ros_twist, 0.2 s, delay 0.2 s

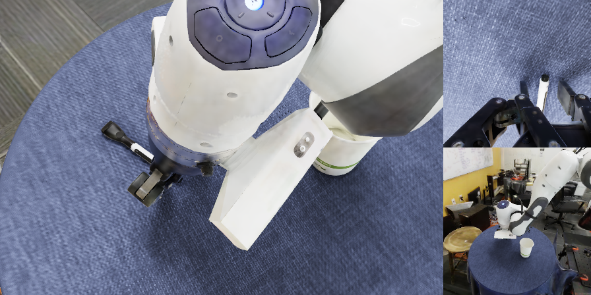R 642 -104 19, 4 -27 -96, 98 18 -2, 39. Camera 764 115 540, -31 -34 -89, -74 67 0

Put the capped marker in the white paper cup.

twist: {linear: {x: -0.001, y: 0.000, z: -0.002}, angular: {x: 0.00, y: 0.00, z: 0.00}}
gripper: {position: 0.040}
